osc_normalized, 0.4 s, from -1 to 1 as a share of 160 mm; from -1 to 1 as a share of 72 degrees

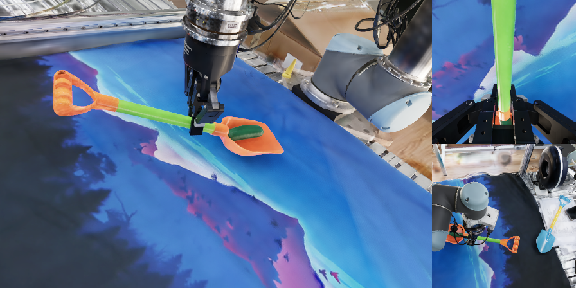R 458 -18 77, -8 3 -100, -44 -90 0, 19. Camera 837 286 430, -66 -44 -62, -70 66 27

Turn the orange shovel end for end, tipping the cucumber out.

[0.023, 0.297, 0.005, -0.031, -0.028, -0.414, 1.00]
